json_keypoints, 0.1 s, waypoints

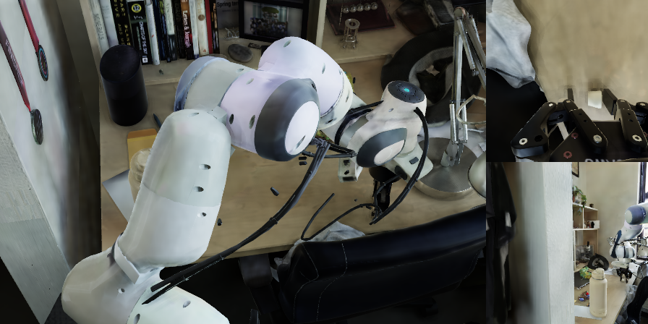R 550 -295 17, -3 0 -100, 99 12 -3, 49. Camera -338 -253 1175, 61 19 -77, 28 -96 -1
{"arm": {"points": [553.6, -295.5, 136.8, 515.4, -299.2, 18.0, 583.7, -290.7, 15.7]}}

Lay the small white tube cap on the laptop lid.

{"arm": {"points": [559.8, -297.7, 134.3, 548.9, -299.4, 14.4, 568.7, -297.0, 14.2]}}
